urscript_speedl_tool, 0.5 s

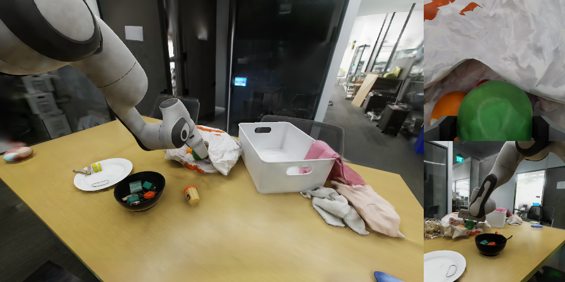R -65 388 692, 30 87 38, 52 18 -83, 68. Camera 477, 0 45 89, 100 0 0

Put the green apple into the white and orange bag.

speedl(in_tool([0.000, -0.001, 0.015, 0.00, 0.00, 0.00]), a=5)
rq_move(48)
